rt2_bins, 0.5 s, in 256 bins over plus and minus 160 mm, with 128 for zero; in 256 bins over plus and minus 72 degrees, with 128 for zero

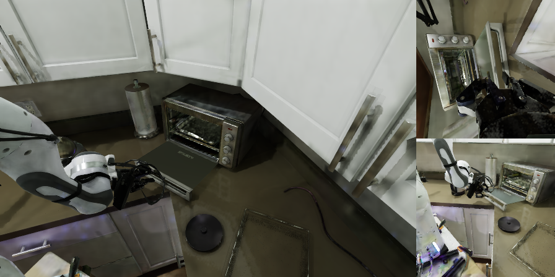R 496 52 87, 76 -40 -51, -45 24 -86, 40. Camera 78 -391 726, 72 32 -61, 40 -91 0

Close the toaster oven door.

0 128 128 128 128 128 128 139
